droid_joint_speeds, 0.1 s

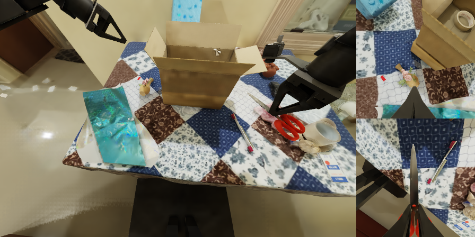R joints -99 61 91 -140 -111 -42 82, 365 -203 219, -10 15 -98, 58 -79 -18, 10. L joints 86 -51 -82 81 100 -27 -63, 630 208 240, 20 -58 -79, -84 -52 17, 0. Torso joints 140. Base. Camera 218 25 435, 50 0 -87, 0 -100 1

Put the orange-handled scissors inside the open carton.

[-0.31, -0.56, -0.31, 0.34, -0.32, 0.03, 0.30, 1.00, 0.00, 0.00, 0.00, 0.00, 0.00, 0.00, 0.00, 1.00, 0.000, 0.000, 0.000, 0.00]
